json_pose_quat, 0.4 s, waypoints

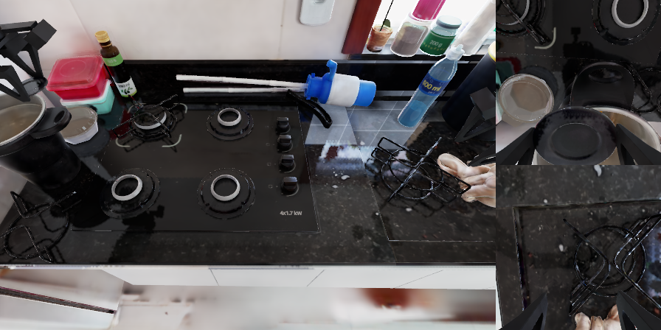R 466 -374 171, 2 34 -94, 100 -6 0, 59. L 562 483 249, -1 -7 -100, -100 -7 1, 66. Base. Head 0 54. Camera 160 59 542, 59 0 -81, 0 -100 0
{"right": {"position": [0.466, -0.374, 0.171], "rotation": [0.119, -0.717, -0.675, -0.127], "gripper": 0.059}, "left": {"position": [0.562, 0.483, 0.249], "rotation": [0.029, 0.732, -0.680, 0.022], "gripper": 0.066}, "base": [0.000, 0.000, 0.000], "head": [0.000, 0.947]}

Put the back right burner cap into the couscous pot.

{"right": {"position": [0.466, -0.374, 0.170], "rotation": [0.118, -0.717, -0.675, -0.128], "gripper": 0.060}, "left": {"position": [0.537, 0.549, 0.247], "rotation": [0.032, 0.728, -0.684, 0.031], "gripper": 0.025}}
